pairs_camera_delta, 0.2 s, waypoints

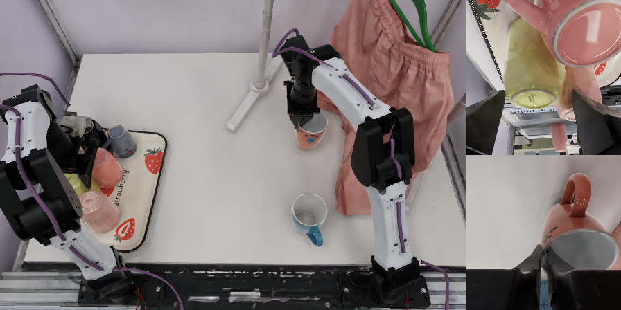R 172 -87 1024, 2 30 95, 100 0 -2, 6. L -395 63 940, 4 53 85, 99 7 -10, 83. Camera 948, -3 -50 -87

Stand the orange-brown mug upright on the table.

R: position x=+1 y=+7 z=+4 rotation rx=-0.3 ry=+0.0 rz=+0.5 grip=-6 | L: position x=-3 y=-1 z=+14 rotation rx=+1.3 ry=-1.1 rz=-0.4
